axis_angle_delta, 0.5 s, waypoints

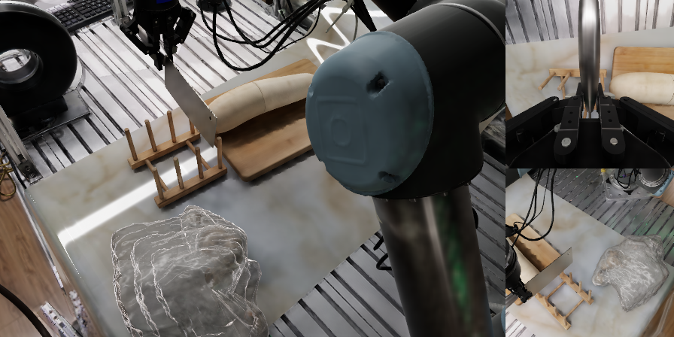R 719 90 194, -4 7 -100, -11 -99 -6, 17. Camera 138 395 709, 44 -41 -80, -65 -76 3

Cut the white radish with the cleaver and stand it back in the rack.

position: 0.0 -0.1 1.5; rotation: -0.82 -0.49 -0.28 1.8; gripper: 0.0
